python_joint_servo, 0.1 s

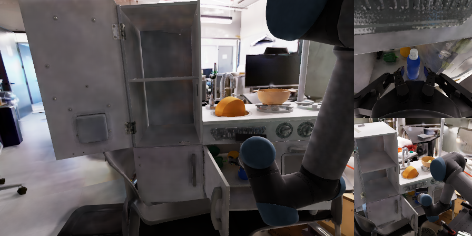R joints -184 -21 101 -222 -116 18, 704 -24 80, 68 -48 -55, -58 -82 0, 58. Camera 204 404 421, 93 -29 -23, -31 -95 -6
arm.servo_j([-3.215, -0.369, 1.760, -3.875, -2.016, 0.319])
arm.gripper.move(0.058)

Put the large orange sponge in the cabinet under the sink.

arm.servo_j([-3.198, -0.672, 2.010, -3.536, -1.898, 0.414])
